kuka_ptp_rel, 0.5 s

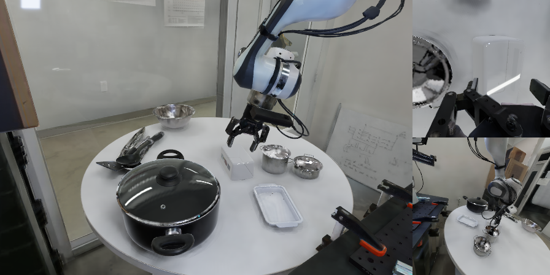R joints -10 42 8 -115 34 158 -14, 605 4 79, 11 29 -95, 33 89 31, 81. Camera 33 541 504, 74 -51 -44, -56 -83 2

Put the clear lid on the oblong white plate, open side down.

PTP_REL {A1 5.67, A2 0.95, A3 -4.26, A4 1.39, A5 -2.29, A6 -0.88, A7 4.98}
GRIP(81.8)
